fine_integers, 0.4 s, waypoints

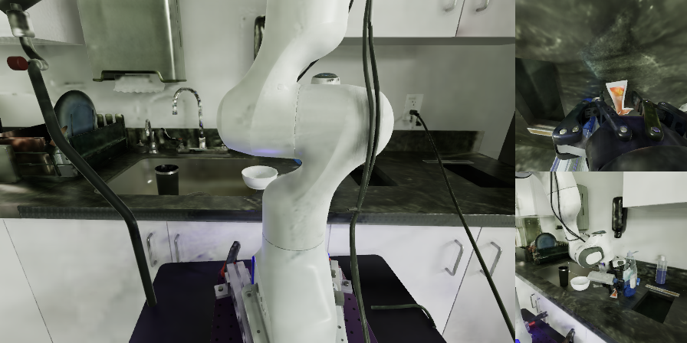R 447 -182 17, 25 -11 -96, 4 99 -10, 54. Camera -390 86 359, 93 -6 -36, -6 -100 0
44717,-18161,1664,406,28778,-1498,5443

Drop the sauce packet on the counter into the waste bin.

44507,-18105,1546,385,28758,-1510,5427
